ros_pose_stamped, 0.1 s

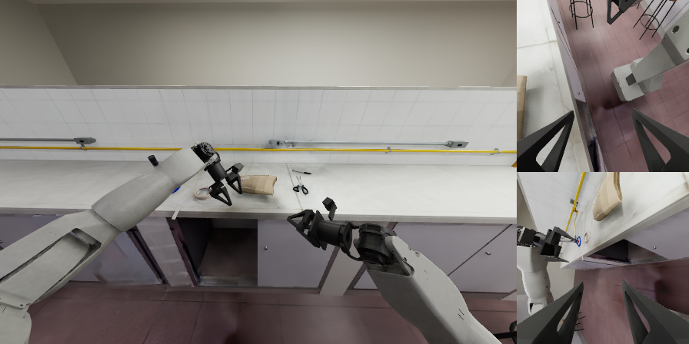R 480 -62 139, 63 65 -43, 2 -56 -83, 60. L 598 153 155, -32 -56 -76, -93 35 14, 90. Base. Head 0 29. Camera 149 60 520, 87 0 -49, 0 -100 0
right_pose: {position: {x: 0.4797, y: -0.0616, z: 0.1386}, orientation: {x: -0.831, y: 0.150, z: -0.300, w: 0.444}}
right_gripper: {position: 0.0599}
left_pose: {position: {x: 0.5983, y: 0.1525, z: 0.1547}, orientation: {x: 0.554, y: -0.758, z: 0.140, w: 0.314}}
left_gripper: {position: 0.0896}
base: {forward: 0.0000, left: 0.0000, turn_left: 0.000}
head: {pan: 0.000, tilt: 0.504}

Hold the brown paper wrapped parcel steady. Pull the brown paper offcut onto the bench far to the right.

right_gripper: {position: 0.0596}
left_pose: {position: {x: 0.5984, y: 0.1526, z: 0.1546}, orientation: {x: 0.554, y: -0.758, z: 0.140, w: 0.314}}
left_gripper: {position: 0.0894}
base: {forward: 0.0099, left: 0.0000, turn_left: 0.000}
